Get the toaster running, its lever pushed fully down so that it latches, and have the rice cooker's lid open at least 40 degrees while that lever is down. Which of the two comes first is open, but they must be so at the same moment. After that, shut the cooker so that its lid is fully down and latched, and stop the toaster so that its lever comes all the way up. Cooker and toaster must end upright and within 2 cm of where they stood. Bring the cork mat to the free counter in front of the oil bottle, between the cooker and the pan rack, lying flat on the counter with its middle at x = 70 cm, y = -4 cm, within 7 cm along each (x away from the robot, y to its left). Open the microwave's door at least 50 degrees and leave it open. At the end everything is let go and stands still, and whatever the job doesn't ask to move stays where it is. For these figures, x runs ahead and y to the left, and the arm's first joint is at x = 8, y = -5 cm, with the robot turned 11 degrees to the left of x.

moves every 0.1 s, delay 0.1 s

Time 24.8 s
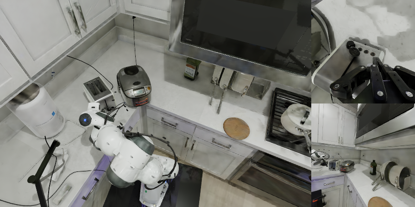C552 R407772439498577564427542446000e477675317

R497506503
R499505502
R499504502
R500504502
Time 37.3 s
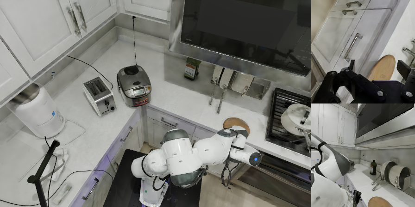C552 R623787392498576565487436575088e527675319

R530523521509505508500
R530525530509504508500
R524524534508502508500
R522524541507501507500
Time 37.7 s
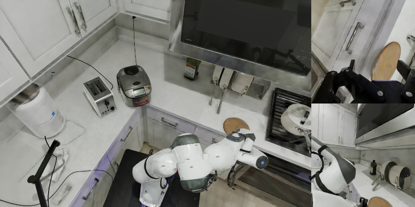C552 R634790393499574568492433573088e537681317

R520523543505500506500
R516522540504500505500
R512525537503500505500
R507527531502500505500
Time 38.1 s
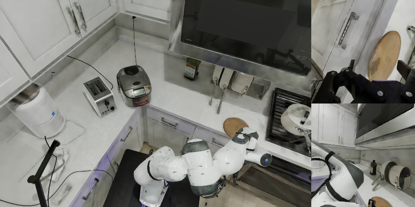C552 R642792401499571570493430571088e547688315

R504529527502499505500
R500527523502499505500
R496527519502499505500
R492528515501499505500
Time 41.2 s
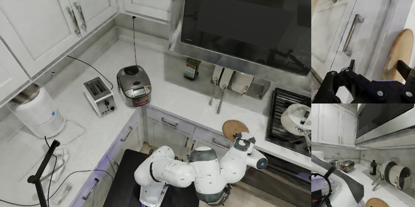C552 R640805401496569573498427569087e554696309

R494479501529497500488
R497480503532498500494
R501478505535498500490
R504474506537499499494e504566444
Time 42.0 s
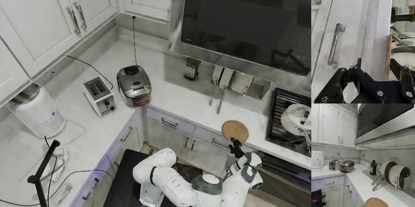C552 R635802401491530595502405530062e555717288

R513471500524502497500
R513472498517502496500
R512473496512502496460
R511473495509501496460
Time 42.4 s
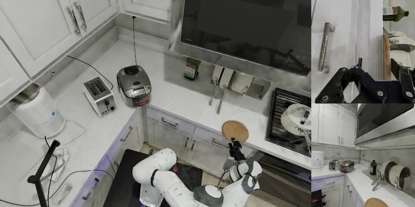C552 R636801402491514599503401515058e556729283

R510474495508501496460
R509477494508501496460
R507483494506501496462
R504489496505501497471
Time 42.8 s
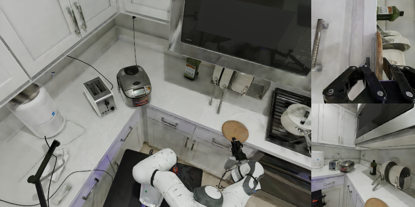C552 R637797402492510599501401510025e555729282

R502494498503501499480
R500498501502500500490
R500502501500500500492
R499502502499500500492
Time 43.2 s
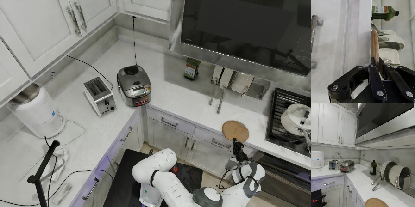C552 R638794401493506600500400506009e554730281

R500502501499500500492
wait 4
R499488501
R498476502
R496464502
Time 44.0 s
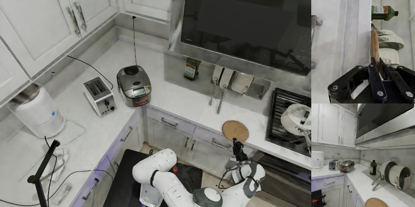C552 R638793401493506600499400506008e554730281

R494457500
R492469498497500503492
R491483497496500503492
R491495497496500503492
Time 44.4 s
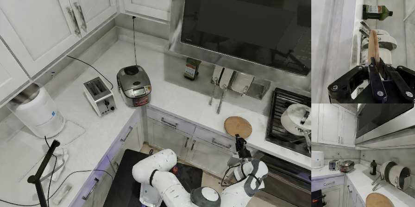C552 R639782402493504600497400504008e553727281

R491500498497500504492
R493500498498500504492
R494500498498501504492
R495500497498501503492
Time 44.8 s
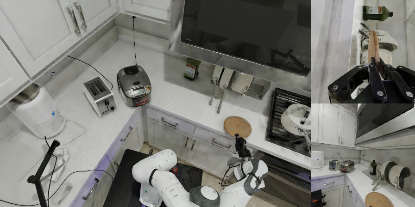C552 R638782402492506600498400505008e552724281

R496500498
R498500499
hold
hold
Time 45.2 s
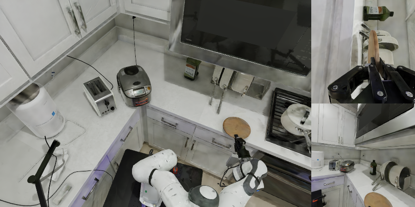C552 R637782401493507600500400507008e550723280

R501499501
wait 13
R489498507500499499492
R477497513499498499492
R464495519499497499492
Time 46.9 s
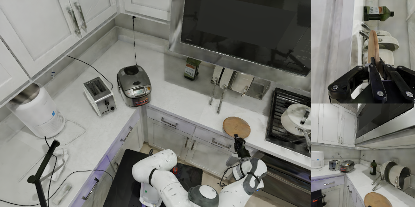C552 R636782402493508599500400508008e550722281

R456494521498496499492
R451495520497496498492
R462498512496497498492
R461500511495497497492
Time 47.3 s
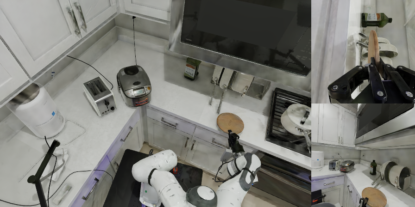C552 R626779409489507599501400507008e548721280

R459500512495497497492
R453499516494497497492
R461501512495497497492
R460501512494497497492
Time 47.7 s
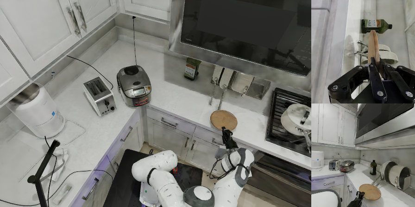C552 R615777414486508599501400508008e545718279

R459502512494497497492
R454500515494497497492
R462502511495497497492
R461502512495497497492e489485502
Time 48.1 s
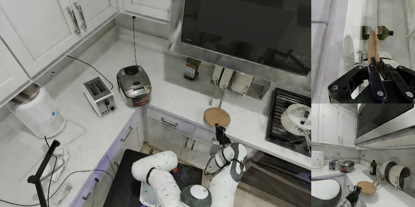C552 R604775420483511598500401511008e543714279

R460502513495496497492
R456500516495496497492
R464501512496497497492
R465502515495497497492
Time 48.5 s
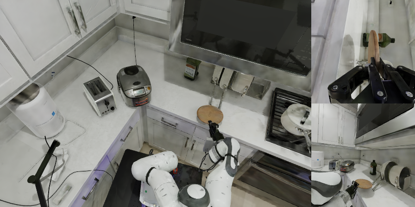C552 R594774425480514597499401514008e542712279

R465503518495496497492
R462502523495495496492
R469503519495496496492
R472505525494495496492
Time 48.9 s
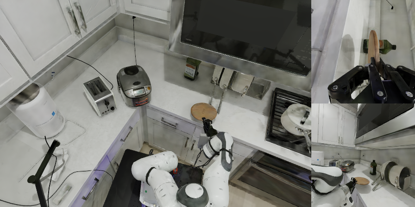C552 R584773431477516596498401516008e542711281

R474506531494494496492
R472506537493493496492
R478506531494494496492
R481507535493494496492
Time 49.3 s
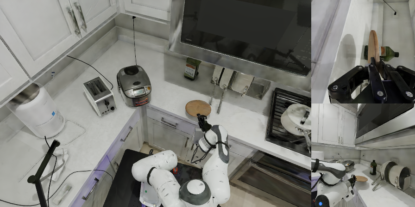C552 R576773439473520594495402520008e546710285

R485507537493494496492
R487506543493494496492
R492504536494495497492
R493506539493494497492
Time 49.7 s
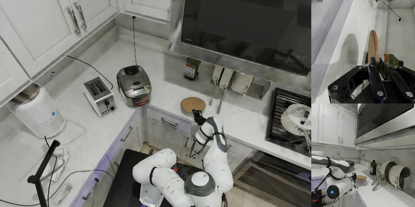C552 R569774449468525591491403523008e553708293

R493509541492494497492
R493511543492494497492
R494520539493495498492
R496527534494497498492
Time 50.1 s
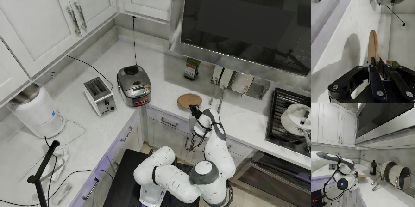C552 R565775460463530588488405527008e559706304

R501523522496498498521
R505515512498499499521
R507506506499500498520
R508503503500500498511
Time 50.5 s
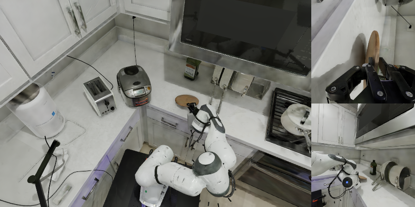C552 R563781466461533586488406531021e564706312

R506502503
R505503502
R503503502
R501503502
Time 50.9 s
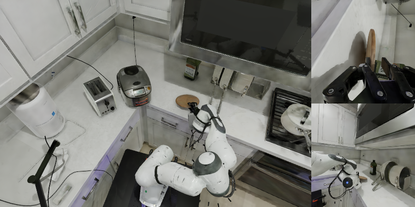C552 R565781466462533586488406531029e564706313

R499502502
R499501502
hold
hold
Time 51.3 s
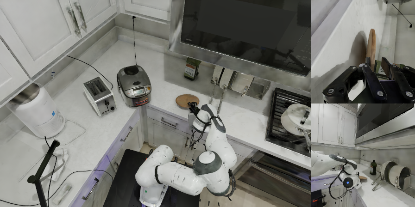C552 R565781467462534586486406531029e565706313

R500505498495500498500
R500508497492500497500
R500513497487500495500
R500515497484500494500
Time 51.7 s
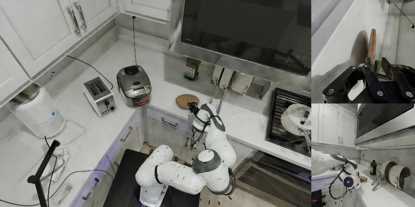C552 R565782467462537585484407533029e563704315

R500517497482501494500
R501518496480501493500
R504516488483501494500
R508514479486501495500
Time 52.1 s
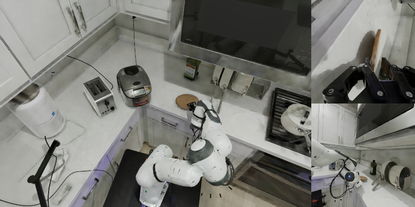C552 R565786467465550579478413545029e558695322

R511509469490501498500
R512505462493501500500
R515491457496501502500
R516479456497501502500
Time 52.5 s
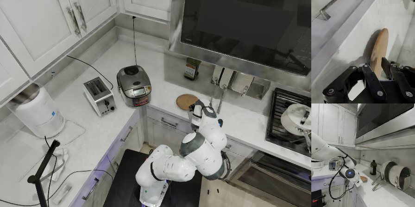C552 R569788461468558575474418551029e550687325

R518465457498502503500
R518457458498503503500
R516451458500507503494
R514447458502510503494
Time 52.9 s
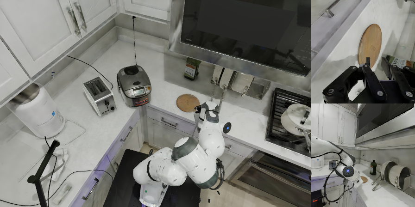C552 R577776451469556577475417550028e540683316

R511443457504513504491
R510439456506515504500
R509433456509516504492
R509429455511516504495
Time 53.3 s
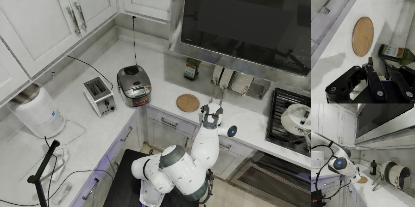C552 R583760441478554581483416551018e527681305

R510427456512516504492
R511426456512516503495
R514426458511515503493
R516427460511514502500
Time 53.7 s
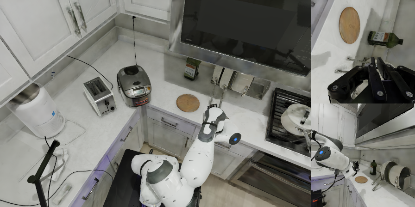C552 R590740430490545589493411544009e514685292

R519429462510513502494
R524429464510512502500
R529428467509511501500
R533428470508510501500
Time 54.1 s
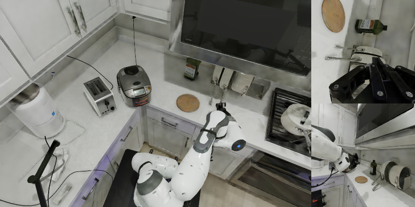C552 R597721421501535594499406535003e506689285

R536430473508509501500
R539431475507509501500
R542433477507508501490
R546434480507507500497
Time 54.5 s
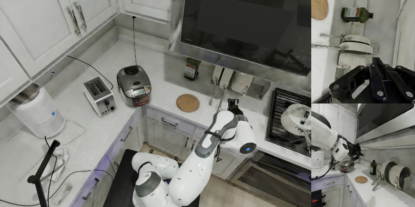C552 R608701415510526596501404526003e505689285

R549435484507506501498
R552436486507505501500
R553435487507505501500
R554434486508505501500
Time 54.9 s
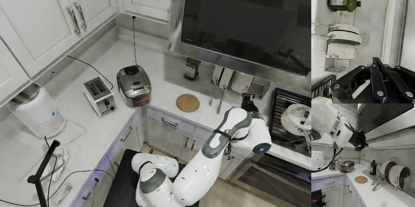C552 R621684410516519597500402520000e510688287

R554433485508505501500
R554432484508505501500
R554432483508505501500
R554432483508506502500
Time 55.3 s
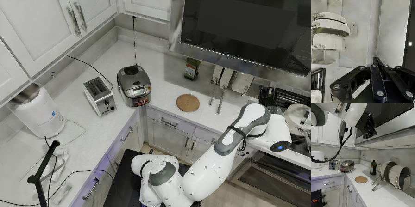C552 R636667407519512597499401512000e519685293

R554432483508506502500
R554432482508506502500
R548440483508505502500
R542447483507505502500
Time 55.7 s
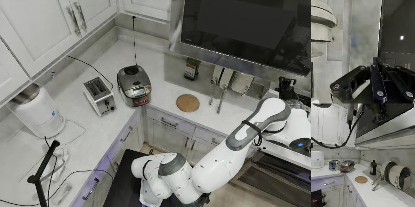C552 R650649405524504597498400505000e528683301

R529464485505504502500
R518478485503503503500
R511490485502502504500
R508496485502502504500
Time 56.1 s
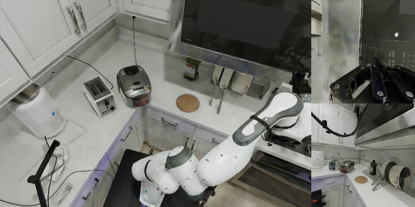C552 R657639405526500597496400501000e534683307

R508499485502502505500
R507500486502501505500
R506500488501501504500
R503500492
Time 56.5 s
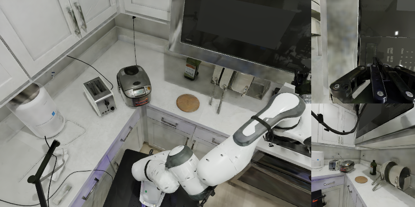C552 R658638402527500596499400501000e535683307

R501499496
hold
hold
hold
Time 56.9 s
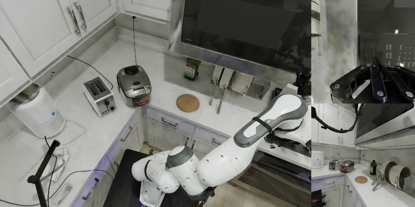C552 R659638401527500596500400500000e535683307

hold
R500502503
R500502506
R501502508
R501503510
R502503511
R503503511
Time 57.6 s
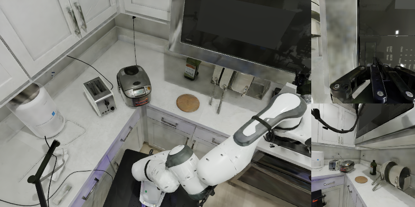C552 R659638402526501596500400501000e535683308

R504503511
R505503511
R506502510
R507502510
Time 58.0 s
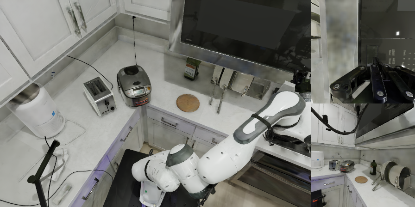C552 R658639405525501597501400501000e535683309

R508501510
R508501509
R508500509501502499500
R509499510502502499500
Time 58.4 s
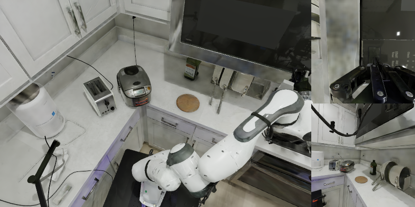C552 R658640408525502597501400501000e536683310

R509498508502503499500
R510497509501503499500
R510497509501502498500
R509498507
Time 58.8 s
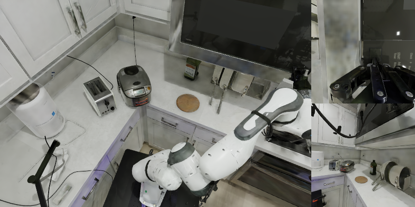C552 R659640410525501597501400501000e537683311

R509498507
R509498508
R509499510
R510499512
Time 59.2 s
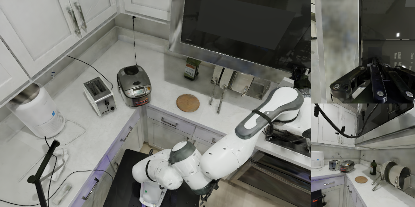C552 R660640411525501597501400501000e538683312

R510499512
R510499513
R500500500500500500500
R500500500
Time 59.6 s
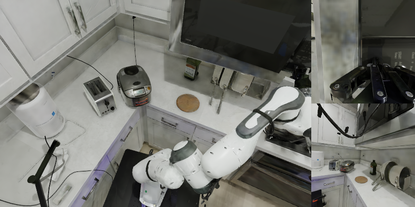C552 R661639412525501597501400500000e539683313

hold
hold
R495501489
R491501480
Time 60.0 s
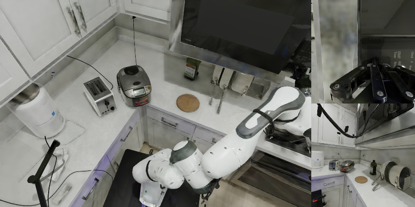C552 R661639411525500597501400500000e539683313

R490502479
R490503483500498492514
R491505490500495484512
R491505493500493477521
